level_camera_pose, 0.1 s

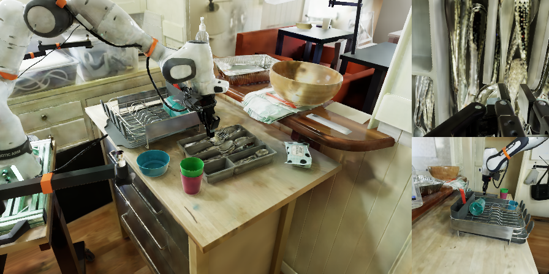R 21 586 979, 14 99 -7, -51 13 85, 13. Camera 684, 0 52 85, 100 -1 0
R505647495514599493449513585013

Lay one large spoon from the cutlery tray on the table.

R507654494514599492450514585013
